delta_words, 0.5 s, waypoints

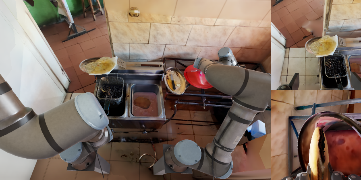R 795 828 708, 70 71 0, -71 70 1, 28. L -337 264 565, 2 88 48, 100 1 -5, 87. Camera 1835, 1 83 56, 100 -1 0

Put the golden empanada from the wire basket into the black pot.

R left 1 down 11 tipright 1 close 1 L right 0
